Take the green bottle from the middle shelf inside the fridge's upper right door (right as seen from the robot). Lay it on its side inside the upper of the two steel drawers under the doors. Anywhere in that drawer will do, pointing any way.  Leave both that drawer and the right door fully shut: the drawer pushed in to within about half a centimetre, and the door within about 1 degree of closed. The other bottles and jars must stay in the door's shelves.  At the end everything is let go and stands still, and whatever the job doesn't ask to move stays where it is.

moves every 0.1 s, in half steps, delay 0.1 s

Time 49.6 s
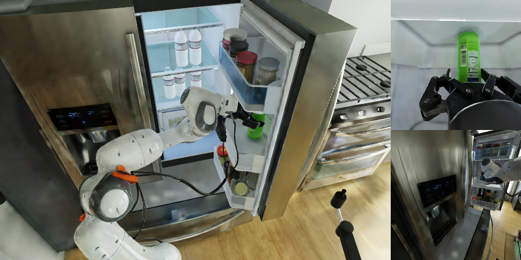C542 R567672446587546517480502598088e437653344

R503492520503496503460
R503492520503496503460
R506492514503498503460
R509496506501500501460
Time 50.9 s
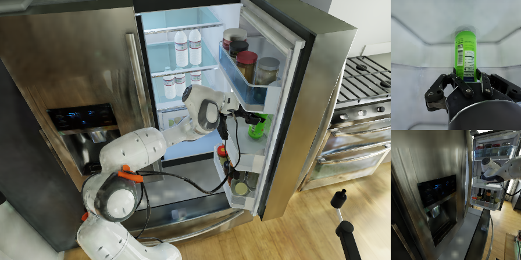C542 R567671449586548519478500598058e440652344

R483488494501502493490
R466474486503500483490
R452462475504500473490
R440450463507500462490
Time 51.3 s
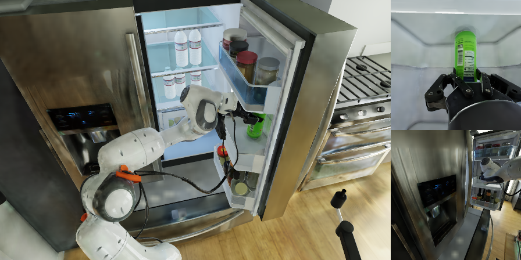C542 R565671449587546520478500598058e437653344

R436440454510502450490
R435434444511502441490
R435432435512504433490
R435426430514504429490
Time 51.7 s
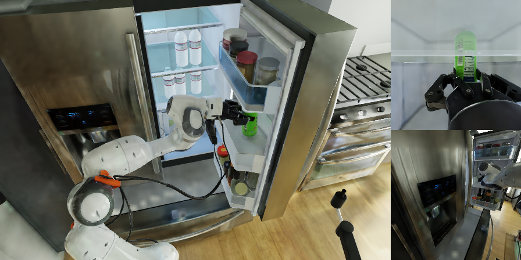C542 R556668448593530523476499597058e423661344

R433420425514504426490
R432412424512504433490
R432404424511504438490
R430398428510502450490
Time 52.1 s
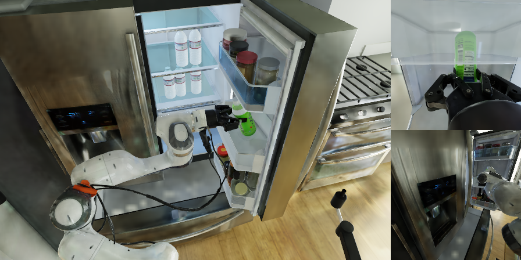C542 R548664442597503524476500597058e407679348

R432396432507500462490
R428396434504498473490
R422398434504496482490
R415402432500496494490
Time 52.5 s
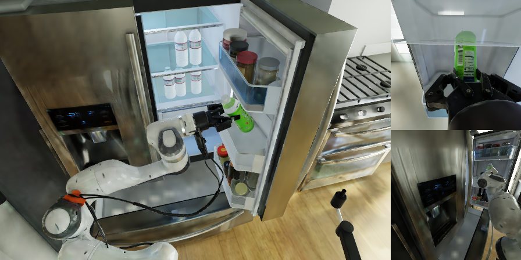C542 R539654437596487523477502597058e399692346

R412408427497496503490
R413424425492496517490
R421444430489494531490
R439468439486494542490
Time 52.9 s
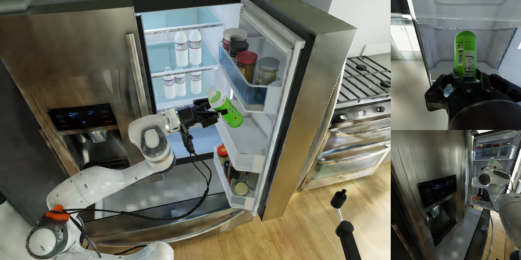C542 R525642429596486524476501597058e394689333

R453486454483492548490
R474494472486492542490
R489496486487492535490
R503494494490492524490
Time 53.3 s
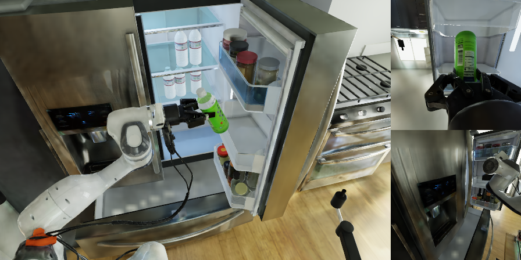C542 R515640422597505525475501597058e395679313

R510492499493494516490
R511490497494496509490
R510490496496496507490
R507488493496496504490
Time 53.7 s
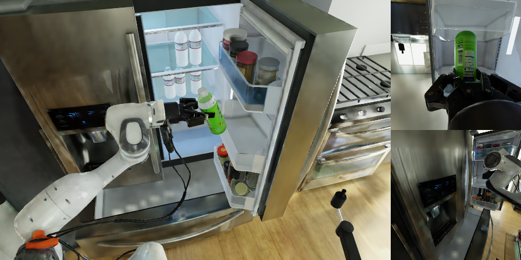C542 R515641422596512526474502596058e398675310

R507488493496496504490
R504488493496496504490
R504492496
hold
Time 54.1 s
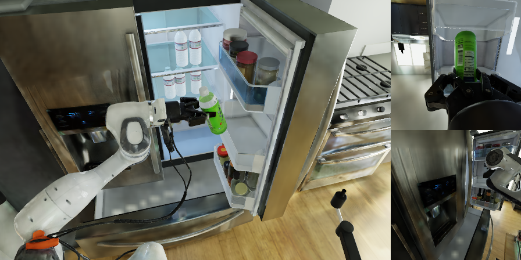C542 R516639421595513527473502596058e398674310

hold
R499504501
hold
hold
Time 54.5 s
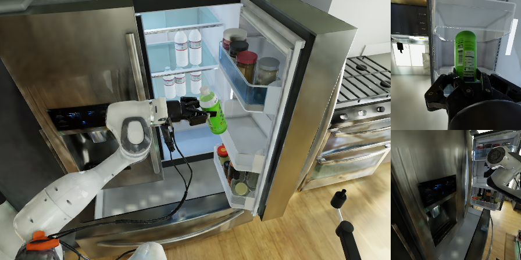C542 R516639422595515528472503596058e399673309

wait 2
R497510500500500503490
R494522503499498507490
R487554510497490520490
R482584516494484531490
R475626523490476547490
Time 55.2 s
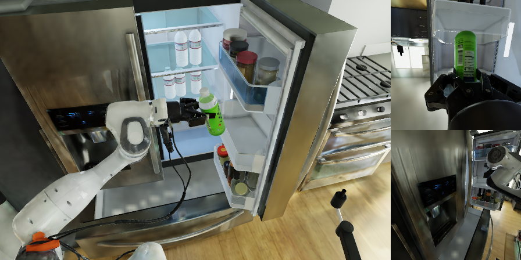C542 R515643422594520529470502595058e401671307

R472654526487470558490
R468674530486466568490
R465684535486464571490
R463688537486464571490
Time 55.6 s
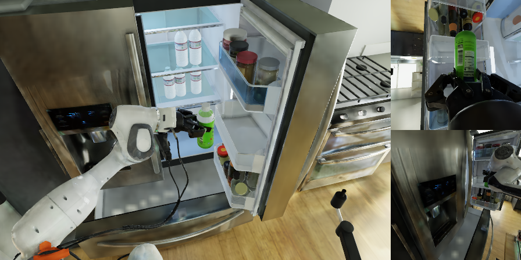C542 R510664425580546539458496591058e409663297

R462688538486466571490
R461688540485472567490
R461684540486476562490
R459682541487484555490
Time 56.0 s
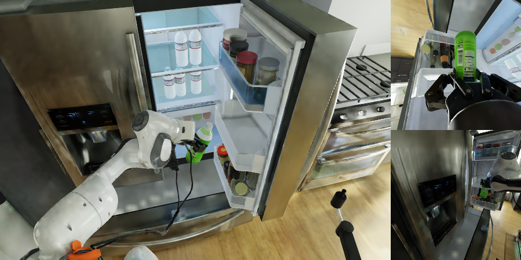C542 R505691430551574544447486584058e426652293

R461680543489488551490
R462678544489496545490
R463678545489500542490
R463678545487506535490
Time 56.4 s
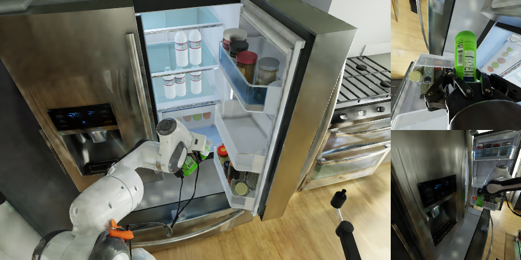C542 R501719434526588539448479583058e441644301

R465678547486512534490
R462680547486518531490
R462678550485520530490
R466674554483520528490
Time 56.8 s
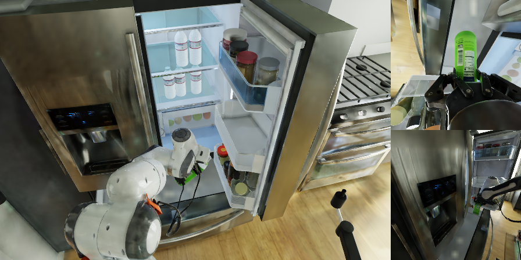C542 R497746439511595529455479587058e456641316

R468674555482520527490
R468674558482520527490
R465676558482520527490
R462672558479516527490
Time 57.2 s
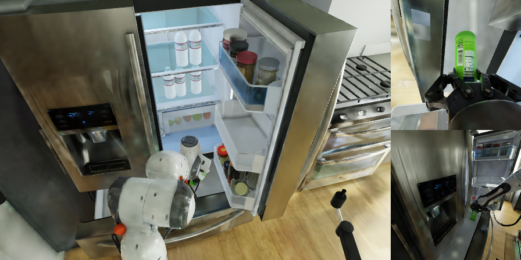C542 R493772444500598518465483592058e474645336

R458670557475512526490
R454652552472506523490
R452636545468500519490
R458614534472498511490
